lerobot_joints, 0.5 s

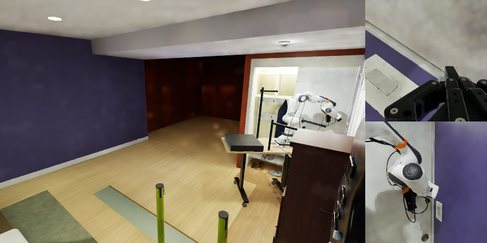R joints 16 -3 -18 -126 101 156 -52, -1 -673 414, 36 -82 -44, 59 -17 79, 0. Camera -2634 1396 1067, 96 5 -26, 5 -100 0
{"j1.pos": 16.0, "j2.pos": -3.0, "j3.pos": -18.3, "j4.pos": -126.0, "j5.pos": 101.2, "j6.pos": 156.5, "j7.pos": -51.6, "grip.pos": 0}

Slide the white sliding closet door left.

{"j1.pos": 14.1, "j2.pos": -10.0, "j3.pos": -22.5, "j4.pos": -127.1, "j5.pos": 95.4, "j6.pos": 133.2, "j7.pos": -32.8, "grip.pos": 0}
